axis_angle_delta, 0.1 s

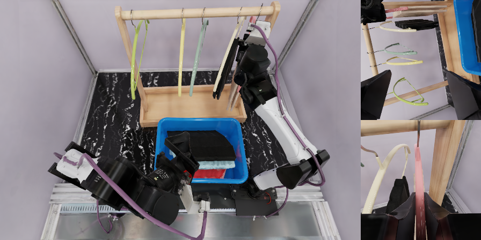R 420 -228 482, 95 -31 9, -31 -95 3, 11. L 33 16 456, 63 -69 -36, -34 17 -93, 88. Camera -165 22 957, 50 0 -87, -1 -100 -1

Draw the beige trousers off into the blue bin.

right position: -0.7 0.0 1.7; rotation: 0.28 -0.94 0.17 2.2; gripper: 0.0
left position: 0.0 0.0 0.0; gripper: 8.8
